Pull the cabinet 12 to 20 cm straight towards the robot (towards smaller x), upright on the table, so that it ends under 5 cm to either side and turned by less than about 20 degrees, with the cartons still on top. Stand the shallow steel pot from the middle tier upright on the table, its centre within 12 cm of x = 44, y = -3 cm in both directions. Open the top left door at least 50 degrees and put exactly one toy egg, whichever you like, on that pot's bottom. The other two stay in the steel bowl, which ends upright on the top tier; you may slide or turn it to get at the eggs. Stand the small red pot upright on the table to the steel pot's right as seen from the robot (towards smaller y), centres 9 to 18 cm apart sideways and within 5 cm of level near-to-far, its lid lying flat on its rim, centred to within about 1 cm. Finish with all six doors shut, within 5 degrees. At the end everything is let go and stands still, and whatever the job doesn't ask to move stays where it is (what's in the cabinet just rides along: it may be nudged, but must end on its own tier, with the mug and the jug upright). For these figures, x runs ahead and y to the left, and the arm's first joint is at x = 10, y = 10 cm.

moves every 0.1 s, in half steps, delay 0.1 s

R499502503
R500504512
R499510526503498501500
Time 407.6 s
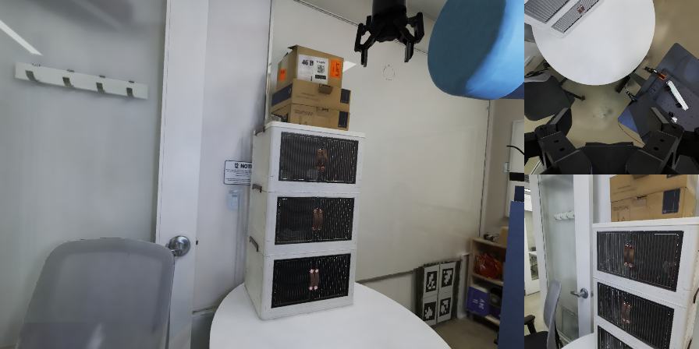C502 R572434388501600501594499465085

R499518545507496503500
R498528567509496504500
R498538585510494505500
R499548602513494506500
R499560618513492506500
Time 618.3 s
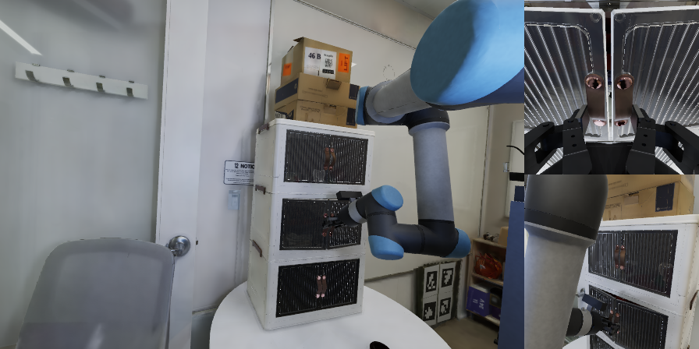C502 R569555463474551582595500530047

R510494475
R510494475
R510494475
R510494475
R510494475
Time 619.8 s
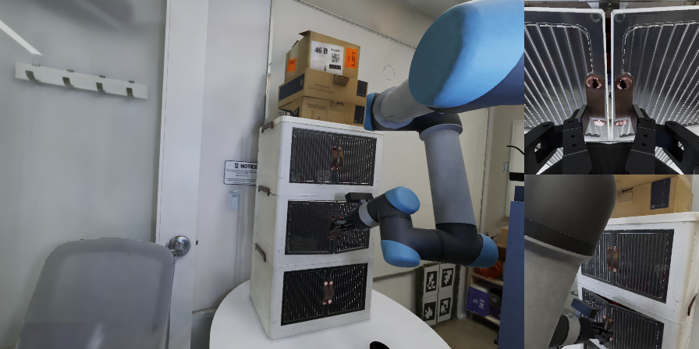C502 R573555453474551582595500530047

R509494473
R509494473503502501490
R510494475
R510494475
R509494476
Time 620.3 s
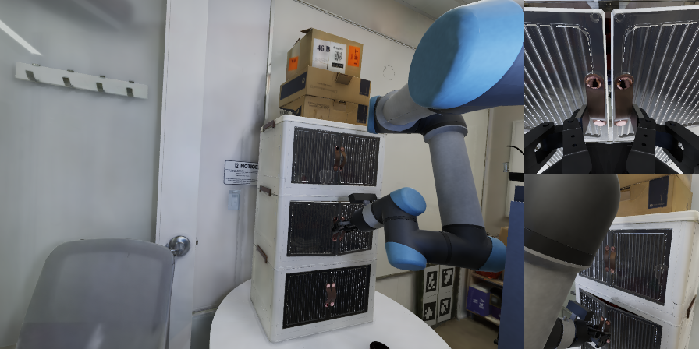C502 R574555450475551582596500529047

R508494474
R508494474
R509494473
R509494473
R509494476
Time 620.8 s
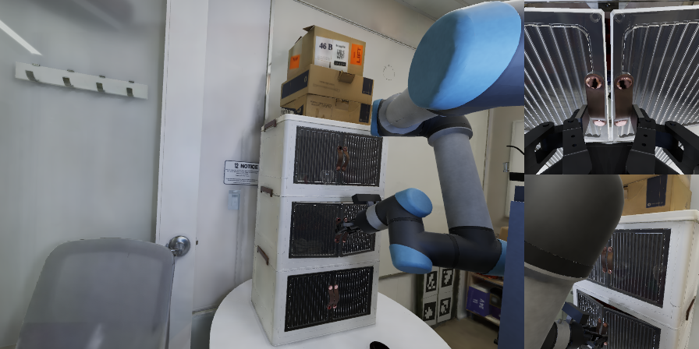C502 R576555446475551582596500529047

R506494480
R507494481
R506494482
R506494482
R506494482
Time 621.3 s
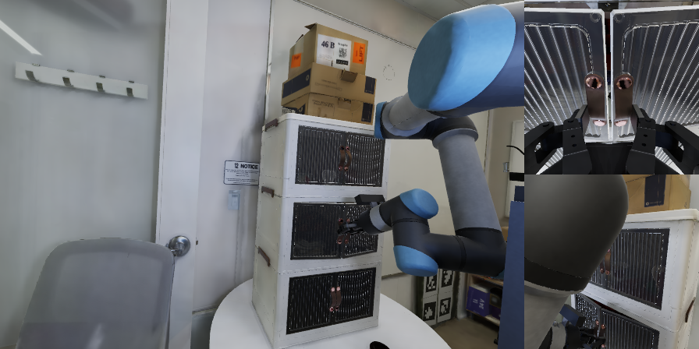C502 R577555443475551582596500529047

R506494482
R504494484
R505494485
R503494486
R504494488
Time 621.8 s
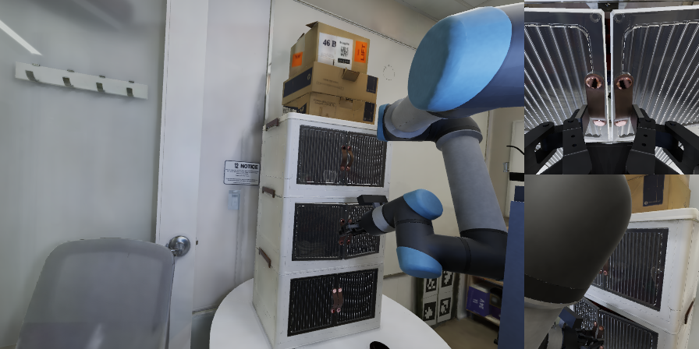C502 R578555441475551583596500529047

R503494489
R503494489
R503494489
R503494489
R503494489
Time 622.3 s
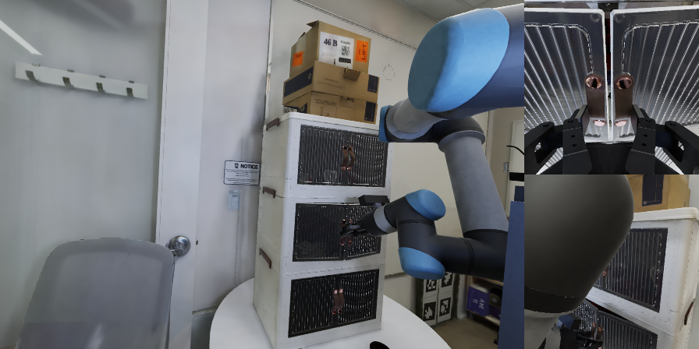C502 R578555440475551583596500529047

R503494489
R503494489
R503494489
R503494489
R503494489
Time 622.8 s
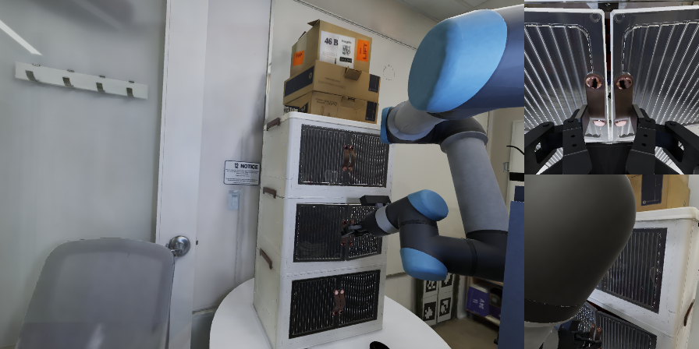C502 R579555439475551583596500529047

R502494492
R500494493
R501494495
R500494496
R501494497
R501494497
R501494497
R501494497
R501494497
R501494497
R501494497
R501494497
R501494497
R496496505
R493496511
R492496517
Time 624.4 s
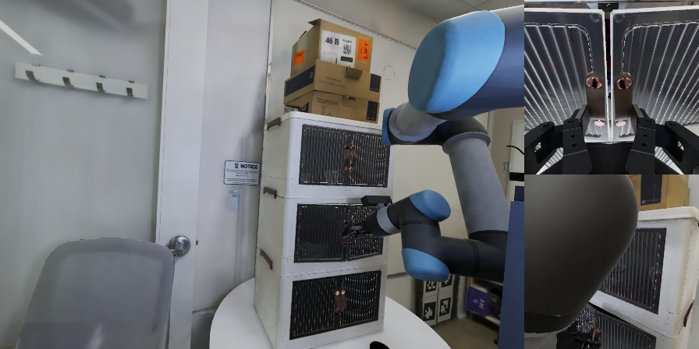C502 R579555438475551583596500529046

R491498520
R490498518
R492498517500500500460
R492498514500500500460
R493498511500500500460
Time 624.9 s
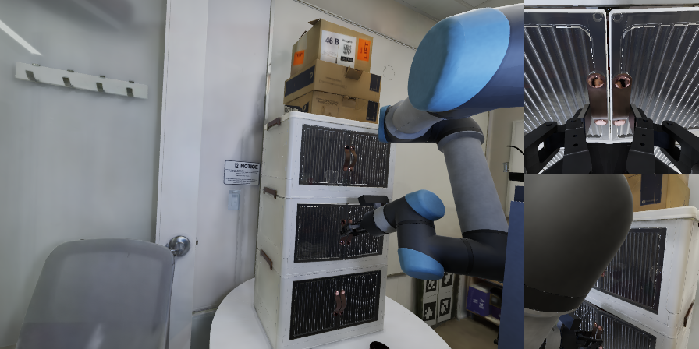C502 R578555441475550583596500529042

R494498509500500500460
R494498506
R496498505500500500521
R497498502500500500522
R497498502500500500522
